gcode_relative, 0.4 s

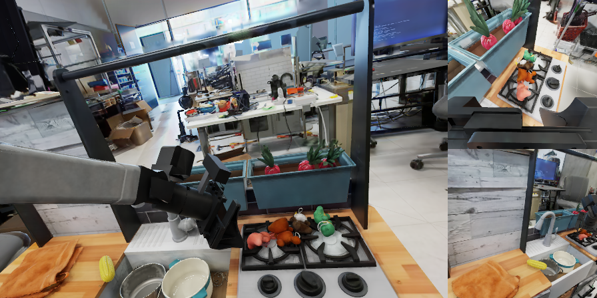R 570 -234 210, 36 -67 -64, -87 -48 2, 74. Camera 203 -352 573, 90 23 -38, 16 -97 -20

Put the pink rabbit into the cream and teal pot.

G91 G1 X18.1 Y-24.0 Z-21.2 A-4.5 B-3.2 C3.0 S74.0
